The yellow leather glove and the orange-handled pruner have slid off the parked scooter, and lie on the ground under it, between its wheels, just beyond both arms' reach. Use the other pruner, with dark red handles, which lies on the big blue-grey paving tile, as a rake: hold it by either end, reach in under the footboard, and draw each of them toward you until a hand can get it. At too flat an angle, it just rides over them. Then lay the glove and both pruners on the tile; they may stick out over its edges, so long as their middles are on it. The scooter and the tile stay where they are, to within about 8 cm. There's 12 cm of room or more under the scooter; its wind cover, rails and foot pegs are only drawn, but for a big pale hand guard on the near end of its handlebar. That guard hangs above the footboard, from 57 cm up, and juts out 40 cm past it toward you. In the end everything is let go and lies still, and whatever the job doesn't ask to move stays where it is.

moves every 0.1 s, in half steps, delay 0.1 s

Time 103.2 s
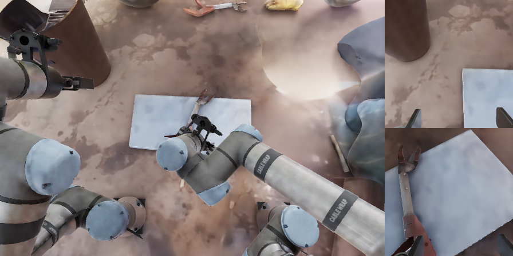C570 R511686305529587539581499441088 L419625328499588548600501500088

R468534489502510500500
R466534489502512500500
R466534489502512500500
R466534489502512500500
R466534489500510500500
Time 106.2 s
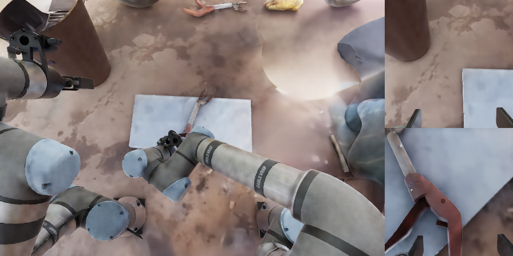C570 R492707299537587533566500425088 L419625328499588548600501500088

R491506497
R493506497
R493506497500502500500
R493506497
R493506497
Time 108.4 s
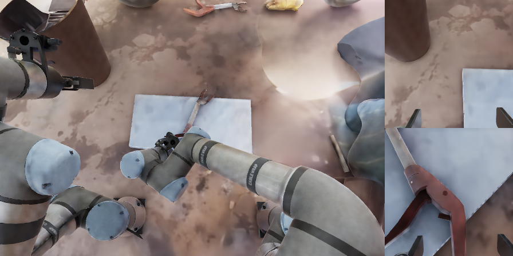C570 R490711298537587532565500424088 L419625328499588548600501500088

R502540498
R502532498
R502526500
R502520500
R502516500
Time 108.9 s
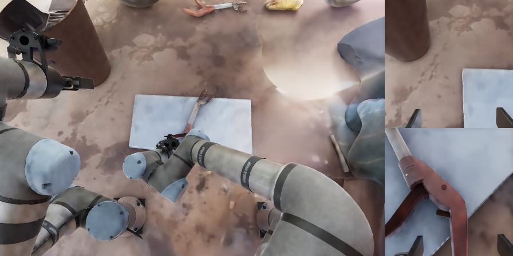C570 R490716298537587532565500424088 L419625328499588548600501500088

R504510499500502498460
R504506499500502498460
R504504499500502498460
hold
R502500500500500500460
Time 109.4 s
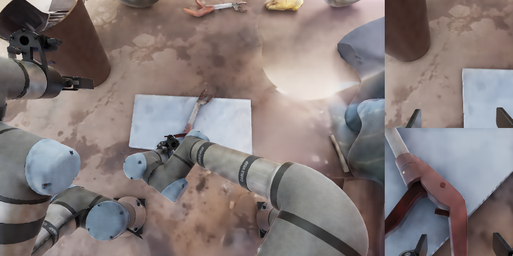C570 R490717298538587532565500424057 L419625328499588548600501500088

R502500500500500500460
R500500500500500500460
R500500500500500500460
R500500500500500500460
R500500500500500500469
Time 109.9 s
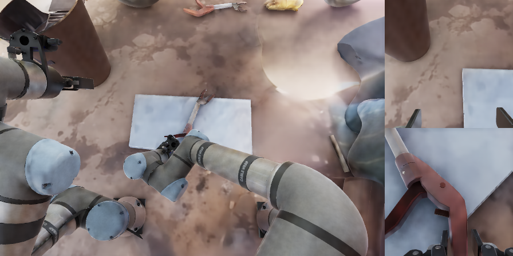C570 R490717298538587532565500424021 L419625328499588548600501500088

R500500500500500500480
R500500500500500500480
R500500500500500500480
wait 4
R502474502
R505446503
R509402507
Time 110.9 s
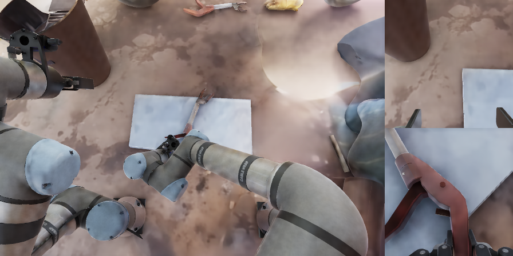C570 R490715298538587532565499424020 L419625328499588548600501500088

R512364514
R515346520503504506490
R518340525506506511490
R508368525512516522490
R500398524517522532490
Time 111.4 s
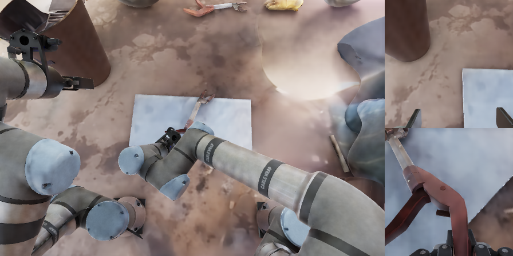C570 R492697300537587532563502423020 L419625328499588548600501500088

R490426524523530541490
R484444523524534547490
R482454523526536548490
R480458524527536550490
R480460524527536550490
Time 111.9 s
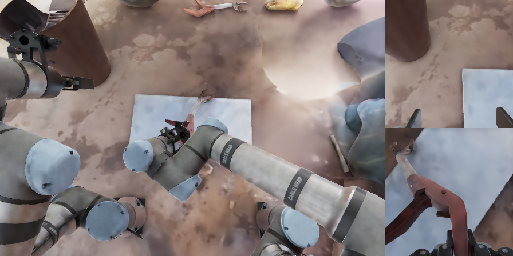C570 R490687304523590538547524415020 L419625328499588548600501500088

R480460524527536550490
R479460522527536550490
R479460522527536550490
R479460522527536550490
R480460524527536552490
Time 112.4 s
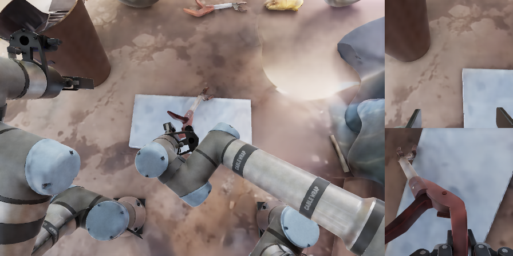C570 R487681307506587548519546414020 L419625328499588548600501500088

R480460524525538553490
R480460524525538553490
R480458528525536551490
R481454532527536550490
R488436563525532539490
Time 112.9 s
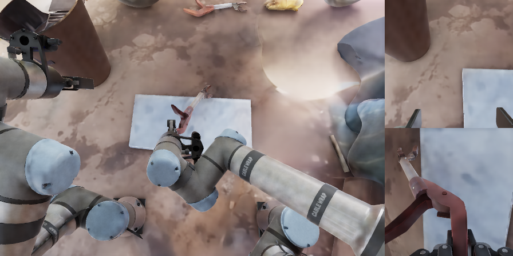C570 R484676310495581558492558419020 L419625328499588548600501500088

R493418590523528531490
R498414602519522519490
R499416606516516514490
R501436581511510508490
R501458555507506505490
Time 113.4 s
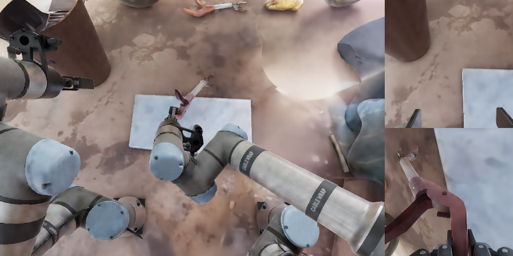C570 R483665323493574567475564427020 L419625328499588548600501500088

R501474532
R501486516
R499492508
R501496506
R501498504
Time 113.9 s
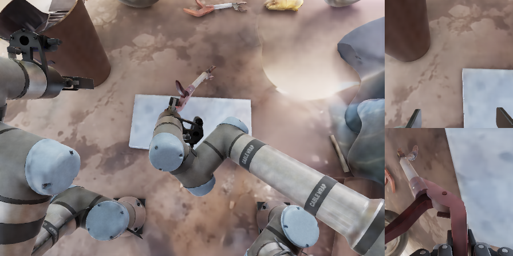C570 R483662327493573568473564428020 L419625328499588548600501500088

hold
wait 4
R497502509
R489506534496496499490
R482512578492492501490
R475520632486486502490
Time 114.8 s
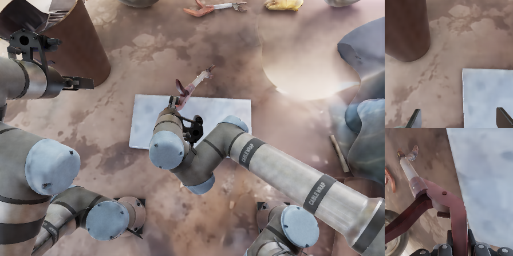C570 R483662329493573568474564428020 L419625328499588548600501500088

R477528690483478505490
R486534746483472509490
R495526705487478508490
R515528739489474510490
R542530769494470513490
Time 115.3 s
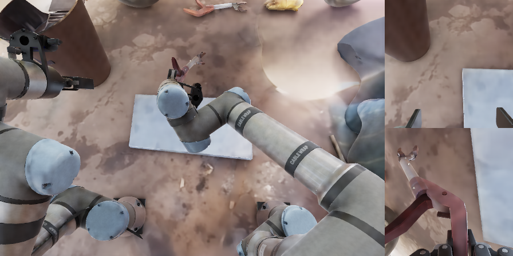C570 R480666358483578560480557420020 L419625328499588548600501500088

R540524720496476511490
R570526754500472514490
R604526775505468517490
R591520720507474515490
R626520739511472516490
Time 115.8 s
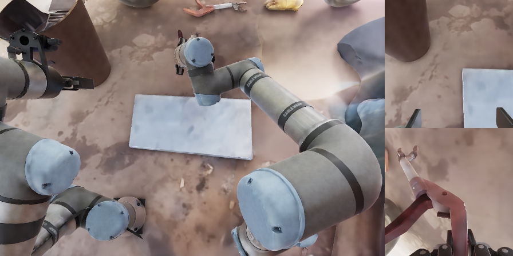C570 R490671400468577556489555417020 L419625328499588548600501500088

R652518736517472517490
R628514686514478514490
R650514684518478513490
R655512665520480511490
R652512647520482511490
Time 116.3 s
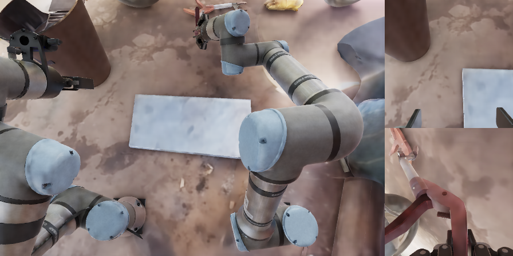C570 R511673429455569557495561421020 L419625328499588548600501500088

R629508617517486507490
R590506576511490506490
R554504546507494503490
R528502524
R512500510
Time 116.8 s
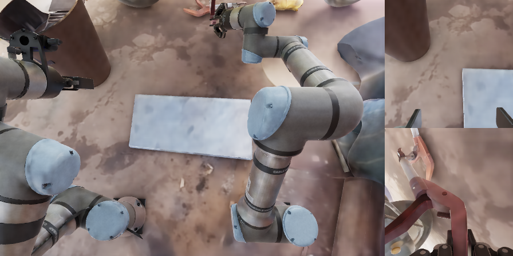C570 R524674441451564558497566425020 L419625328499588548600501500088

R505500505
hold
hold
hold
hold
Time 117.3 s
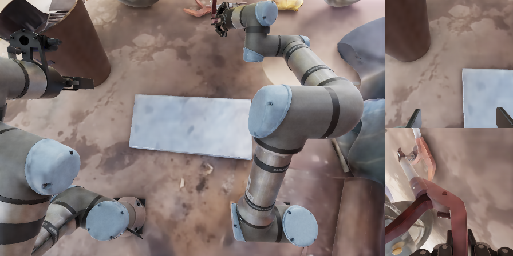C570 R525674442450564558497566425020 L419625328499588548600501500088

hold
R500500510
R500500522
R502498534
R501498542
R501498540498500500490
R501498542
R501498542496502501490
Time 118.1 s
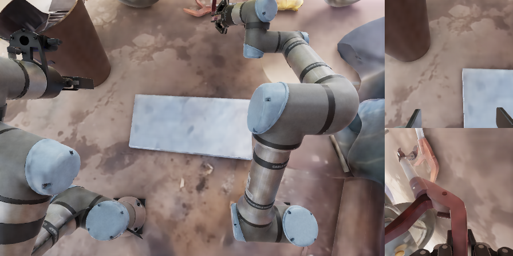C570 R525674447450564558497566425020 L419625328499588548600501500088

R501498544
R500498547
R500498549496502499490
R500498549
R498498549
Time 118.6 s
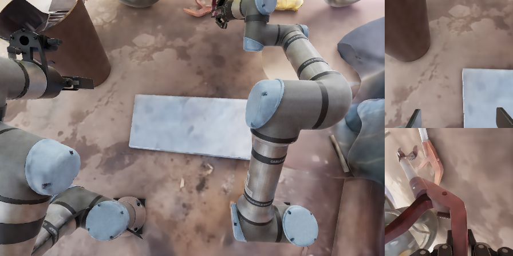C570 R525673455451566557496564423020 L419625328499588548600501500088

R497498543
R499504543494500501490
R499508541492500499490
R499512543488500500490
R499514543486500500490
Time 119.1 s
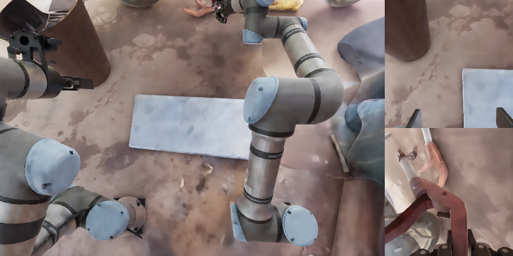C570 R526674461451568555496562421020 L419625328499588548600501500088

R499516545486500500490
R499518545486500500490
R499518545486500500490
R498516539486500500490
R497488519476500500490
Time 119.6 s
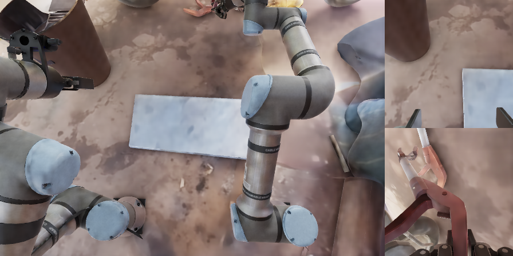C570 R526676468451571550496556417020 L419625328499588548600501500088

R498462498464500502490
R496444466460500501490
R494434438460500503490
R494434416462500502490
R494432402466500502490
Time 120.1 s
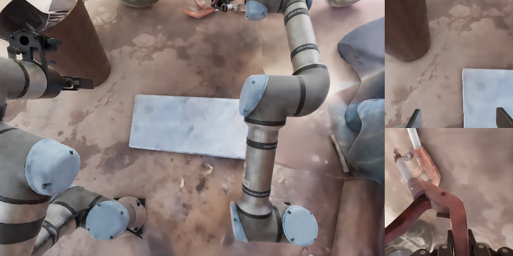C570 R526671465450579537496540409020 L419625328499588548600501500088

R495438408474500500490
R495452420482500501490
R495468430488500500490
R496478440492500499490
R497482446494500501490
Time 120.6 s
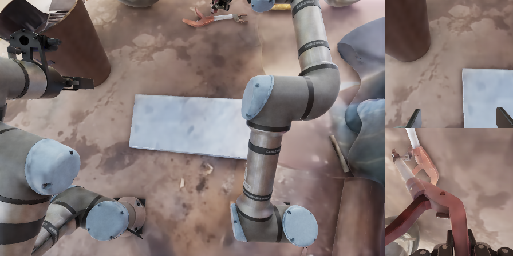C570 R525663452450582528496529405020 L419625328499588548600501500088

R496486448
R496488448
R496490448
R497490448
R498492450
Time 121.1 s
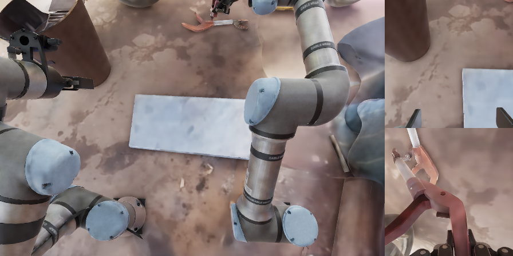C570 R525662444450582526496528404020 L419625328499588548600501500088

R498492450498500500490
R498492450
R497492448
R497492448
R498492450
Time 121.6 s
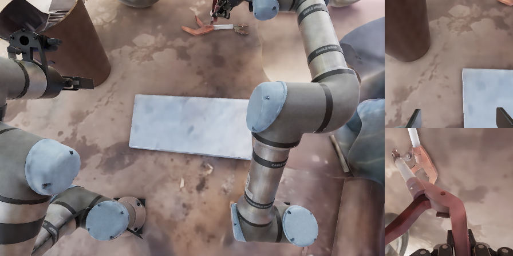C570 R525662438450583525496527404020 L419625328499588548600501500088

R498490450498500498490
R498488450
R498488450496500499490
R497488448
R497490456496500501490
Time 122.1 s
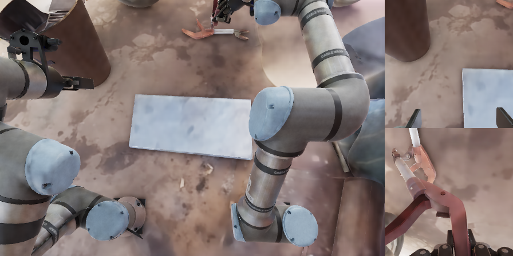C570 R525660431450583525496526404020 L419625328499588548600501500088

R496490454494500501490
R496488454494500501490
R496488452492500501490
R496486450492500499490
R497488458494500499490
